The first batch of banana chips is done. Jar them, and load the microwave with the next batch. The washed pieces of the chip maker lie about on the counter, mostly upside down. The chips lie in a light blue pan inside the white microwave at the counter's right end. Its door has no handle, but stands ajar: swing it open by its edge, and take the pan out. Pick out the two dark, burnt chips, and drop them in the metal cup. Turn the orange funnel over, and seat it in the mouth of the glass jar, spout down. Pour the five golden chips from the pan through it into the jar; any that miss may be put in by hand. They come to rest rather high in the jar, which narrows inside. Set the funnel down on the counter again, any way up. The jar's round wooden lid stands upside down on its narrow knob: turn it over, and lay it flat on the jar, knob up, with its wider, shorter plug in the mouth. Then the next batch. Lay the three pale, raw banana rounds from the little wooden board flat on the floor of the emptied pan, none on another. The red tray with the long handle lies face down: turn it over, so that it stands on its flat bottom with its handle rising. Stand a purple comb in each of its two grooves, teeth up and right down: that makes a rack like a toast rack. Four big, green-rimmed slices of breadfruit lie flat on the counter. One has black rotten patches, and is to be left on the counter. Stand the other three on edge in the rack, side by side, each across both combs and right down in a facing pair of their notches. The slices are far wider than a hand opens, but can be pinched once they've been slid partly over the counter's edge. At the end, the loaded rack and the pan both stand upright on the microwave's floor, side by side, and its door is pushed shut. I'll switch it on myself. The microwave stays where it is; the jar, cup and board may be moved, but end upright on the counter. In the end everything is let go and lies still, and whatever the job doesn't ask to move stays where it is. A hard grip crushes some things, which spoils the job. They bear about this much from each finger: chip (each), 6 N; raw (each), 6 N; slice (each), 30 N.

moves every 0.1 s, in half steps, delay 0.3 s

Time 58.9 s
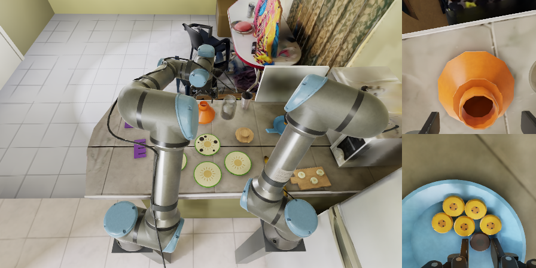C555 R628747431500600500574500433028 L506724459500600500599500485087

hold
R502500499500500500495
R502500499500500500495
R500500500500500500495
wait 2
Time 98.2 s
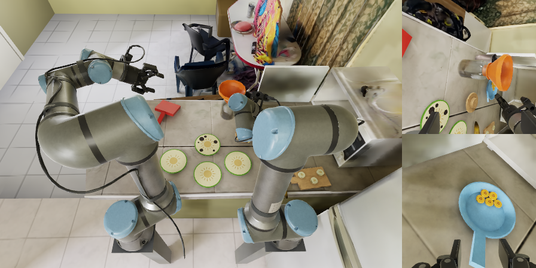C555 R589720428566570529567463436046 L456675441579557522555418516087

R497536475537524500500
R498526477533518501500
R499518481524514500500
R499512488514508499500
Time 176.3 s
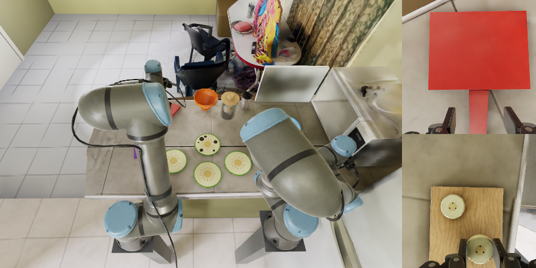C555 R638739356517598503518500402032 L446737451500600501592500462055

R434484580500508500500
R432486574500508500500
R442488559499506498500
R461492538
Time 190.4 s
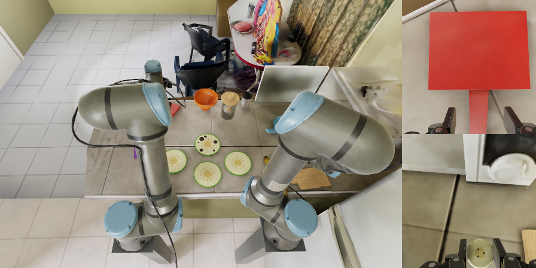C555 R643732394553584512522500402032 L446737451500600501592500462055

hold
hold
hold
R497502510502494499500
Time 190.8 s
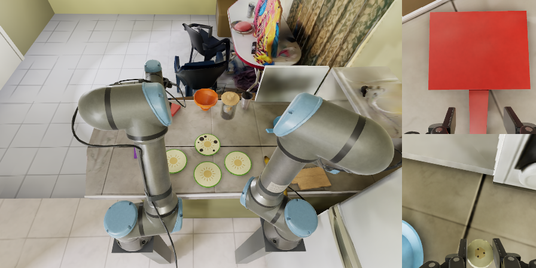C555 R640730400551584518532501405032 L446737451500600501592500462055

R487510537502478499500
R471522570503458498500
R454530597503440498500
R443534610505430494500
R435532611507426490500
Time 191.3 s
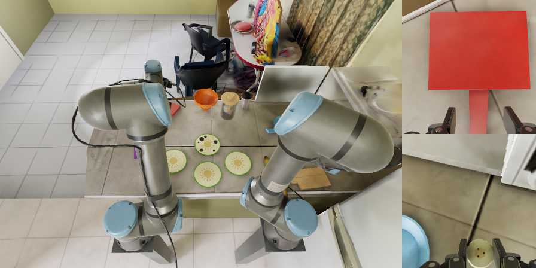C555 R639731404550583524540502408032 L446737451500600501592500462055

R432528598508432487500
R441520575508444487500
R459514546506464491500
R482508520502484496500
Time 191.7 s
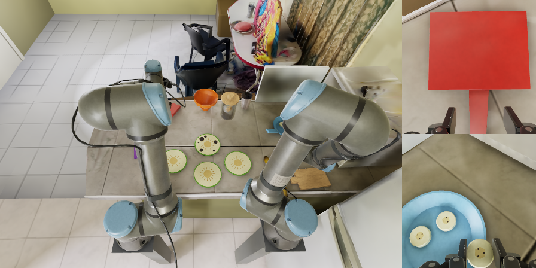C555 R629736423539580546575502434032 L446737451500600501592500462055

R495504506
hold
hold
hold
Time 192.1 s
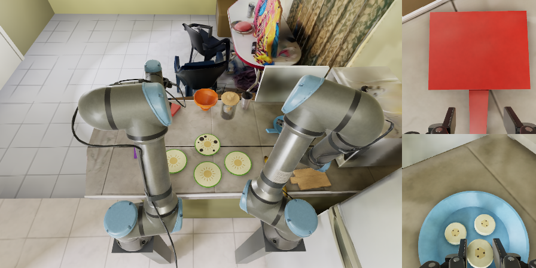C555 R622738431532576556587500451032 L446737451500600501592500462055

hold
R500506500
R500510500
R500514500
R500512500
R500512500
R500510500
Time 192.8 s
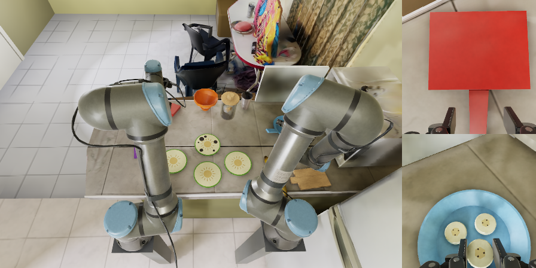C555 R622740431532577556587500451032 L446737451500600501592500462055

R500510500
R500508500
R500508500
R500508500
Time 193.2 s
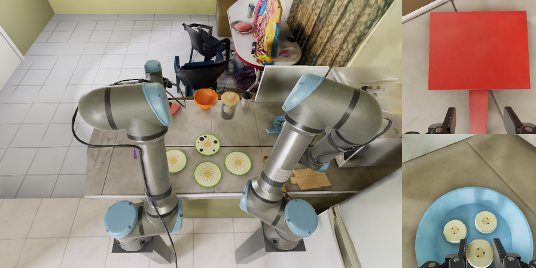C555 R622741431532577556587500451032 L446737451500600501592500462055

R500508500
R500506500
R500506500
R500506500
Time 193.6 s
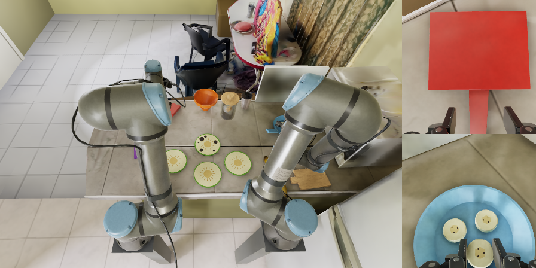C555 R622743431532577556587500451032 L446737451500600501592500462055

R500506500
R500506500
R500506500
R500506500
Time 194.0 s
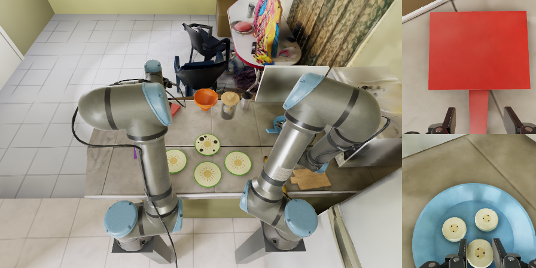C555 R622744431532577556587500451032 L446737451500600501592500462055

R500506500
R500506500
R500504500
hold
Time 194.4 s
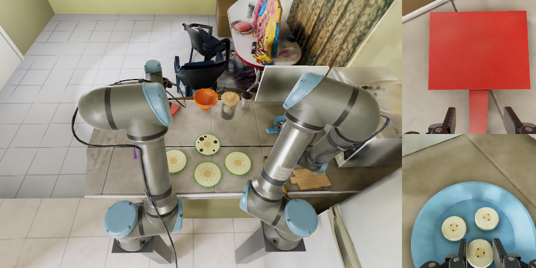C555 R622745431532577556587500451032 L446737451500600501592500462055

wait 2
R500500500500500500510
R500500500500500500510
R500488500500500500510
R500476500
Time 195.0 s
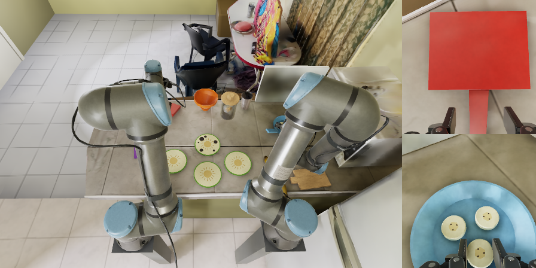C555 R622745431532577556587500451032 L446737451500600501592500462055

R500464500
R500464500
R500472500
R501486502
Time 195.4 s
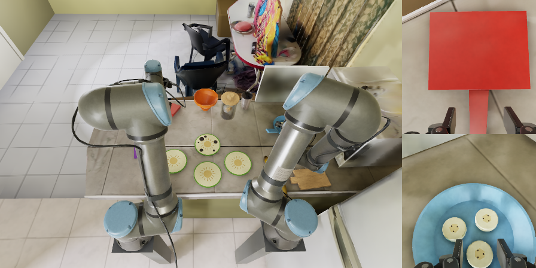C555 R622743431532577556587500451042 L446737451500600501592500462055

R500496500
hold
hold
hold
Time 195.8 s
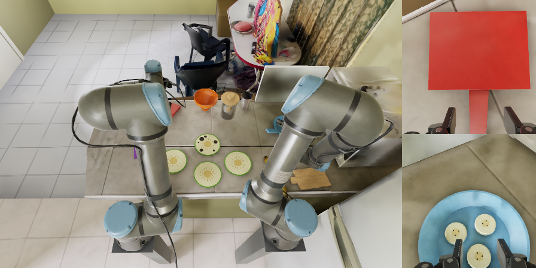C555 R622739431532577556587500451042 L446737451500600501592500462055

R497500500
R488500497498508501500
R474498494494518502500
R459494490491528501500
R449488487492532499500
R444480484494536495500
R442468480499538491500
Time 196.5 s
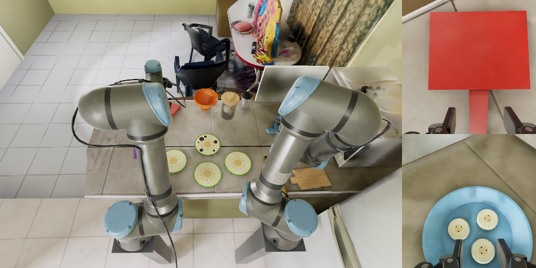C555 R620739430534578553585500447042 L446737451500600501592500462055

R443458479503536488500
R446452480507532485500
R453452482507526485500
R461456486508520487500
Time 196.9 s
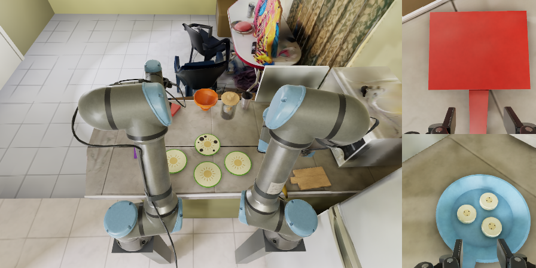C555 R609735427548578540568494427042 L446737451500600501592500462055

R475470493506512491500
R489486498504504495500
hold
hold
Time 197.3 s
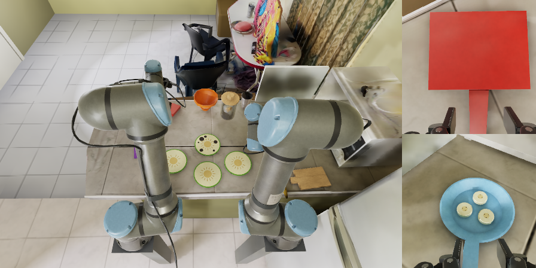C555 R600727424561572534556492417042 L446737451500600501592500462055

hold
hold
R494508499502502499500
R479522495507510493500
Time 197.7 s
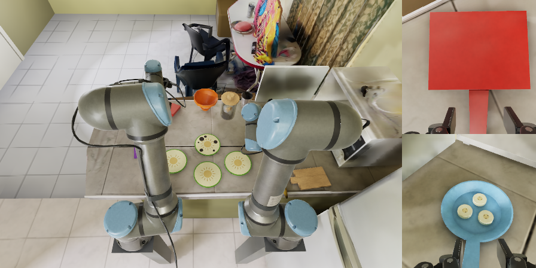C555 R600725424562570534555493417042 L446737451500600501592500462055

R460536489517518483500
R447542484524520475500
R446538483527516476500
R459524488520510483500
R480510492510506493500
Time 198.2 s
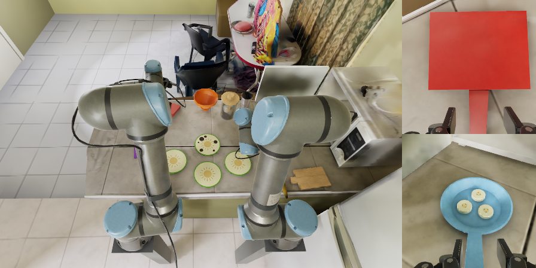C555 R595730422569564534548495412042 L446737451500600501592500462055

R494502499
hold
hold
hold
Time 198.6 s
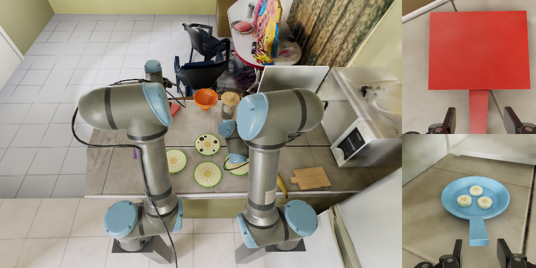C555 R589734420577553536542500409042 L446737451500600501592500462055

hold
R508504504
R512508506
R517510507
R515510507
R515510507
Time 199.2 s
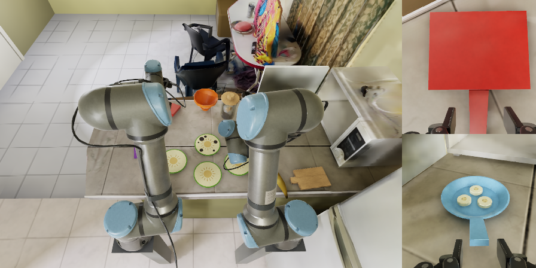C555 R589734420577553536542500409042 L446737451500600501592500462055

R512510506
R511508505
R511506505
R511506505
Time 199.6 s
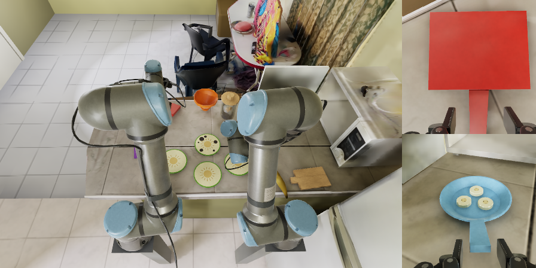C555 R592736422577553536542500409042 L446737451500600501592500462055

R510506503
R507506503
R507506503
R507506503
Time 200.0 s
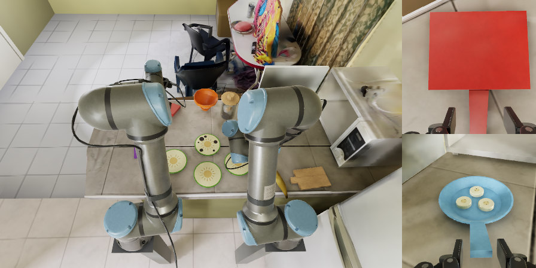C555 R593737423577553536542500409042 L446737451500600501592500462055

R507504503
R507504503
R507504503
R507504503
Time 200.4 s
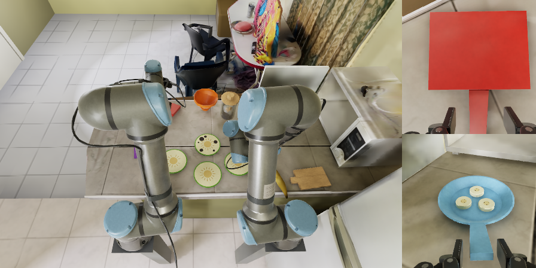C555 R594738423577553536542500409042 L446737451500600501592500462055

R506502501
R506504501
R506504501
R506506501
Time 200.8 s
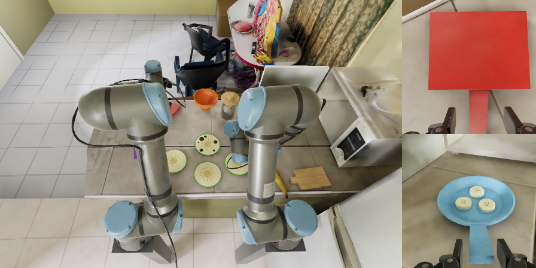C555 R595738423577553536542500409042 L446737451500600501592500462055

R505504504
R505504504
R504502502
R504502499
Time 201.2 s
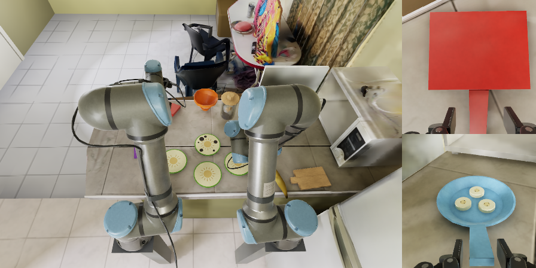C555 R596739424577553536542500409042 L446737451500600501592500462055

hold
hold
hold
R502502499500500500460
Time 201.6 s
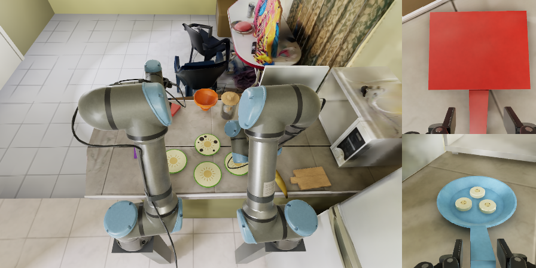C555 R596739424577553536542500409042 L446737451500600501592500462055

R500500500500500500460
R500500500500500500460
R500500500500500500475
R500498500500500500475
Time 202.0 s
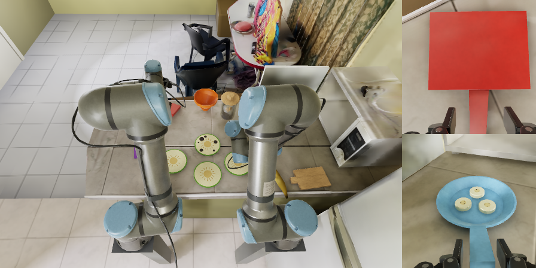C555 R597739424577553536542500409034 L446737451500600501592500462055

R500498500500500500475
R500488500
R500476500
R500466500
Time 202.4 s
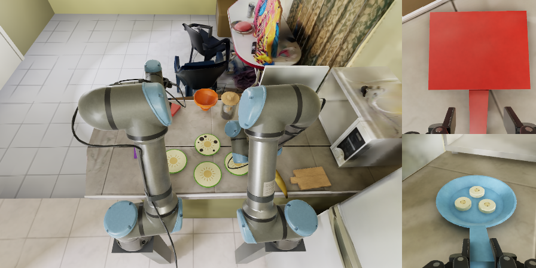C555 R597739424577553535542500409025 L446737451500600501592500462055

R500466500
R500466500
R500466500
R500466500
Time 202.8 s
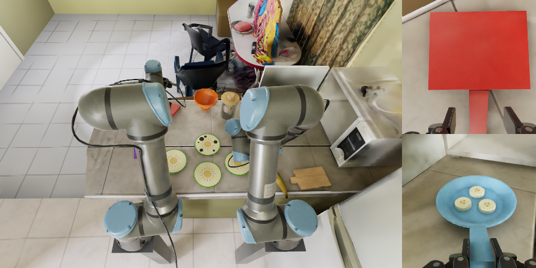C555 R597735424577553535542500409025 L446737451500600501592500462055

R500472500
R500484500
R500494500
hold
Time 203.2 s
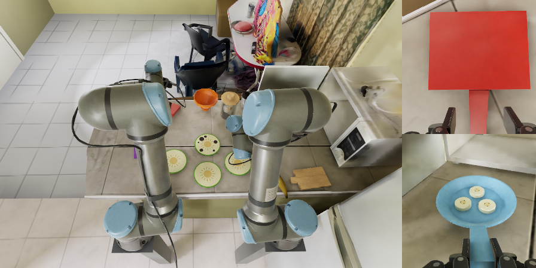C555 R597729424577553535542500409025 L446737451500600501592500462055

hold
R520500518500506500490
R578502557500518500490
R658502600500534500490
R733504618500544500490
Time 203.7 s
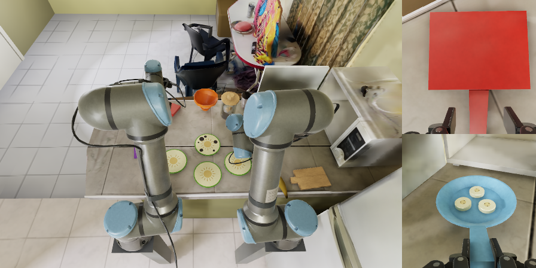C555 R597728424577553535542500409025 L446737451500600501592500462055

R767504604500546500490
R755504570500542500490
R683504536500528500490
R587504511500514500490
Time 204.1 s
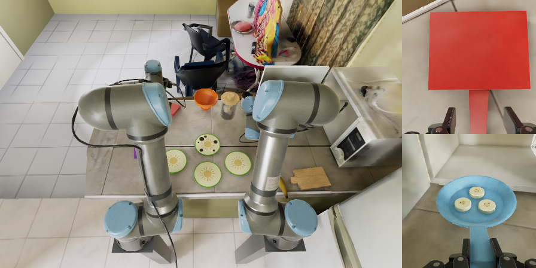C555 R627728441583553519522500402025 L446737451500600501592500462055

R521504502
hold
hold
hold
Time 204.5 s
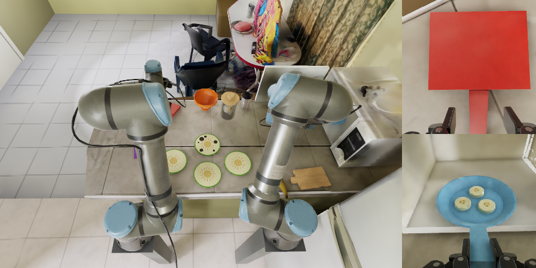C555 R657728448585553505505501400025 L446737451500600501592500462055

R532502521
R613504557
R689504581
R681504567
R598502530
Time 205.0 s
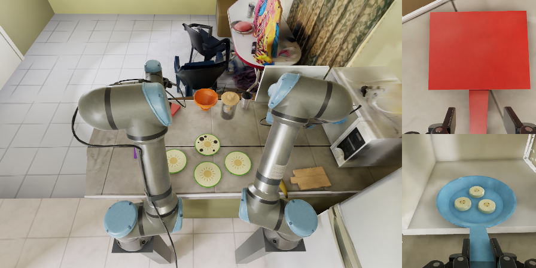C555 R660728451585553505505501400025 L446737451500600501592500462055

R526502506
hold
hold
hold
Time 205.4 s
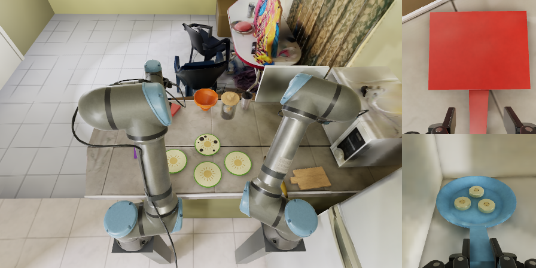C555 R686729460585553505505500400025 L446737451500600501592500462055

R500502500
R500504500
R500506500
R500508500
R500508500
R500508500
R500508500
R500508500
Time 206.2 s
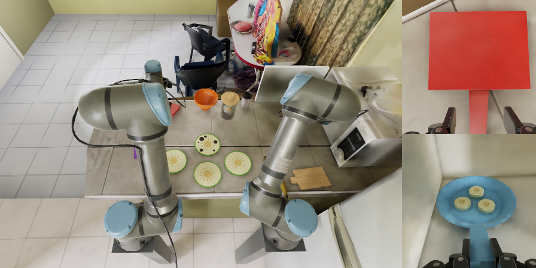C555 R686729460585553505505501400025 L446737451500600501592500462055

R500508500
R500508500
R500508500
R500508500
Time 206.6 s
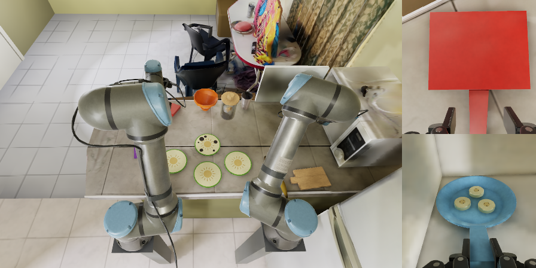C555 R686730460585553505505501400025 L446737451500600501592500462055

R500506500
hold
hold
hold
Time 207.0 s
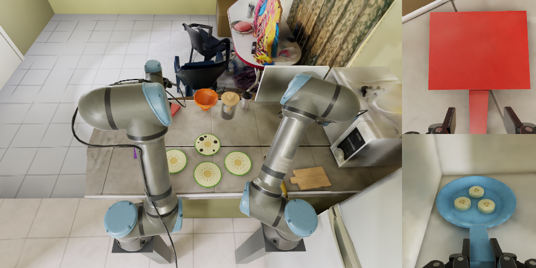C555 R686731460585553505505501400025 L446737451500600501592500462055

R500502500498500501535
R500502500498500501535
R500500500498500501535
R501498502502500499526
R501498502500500500514
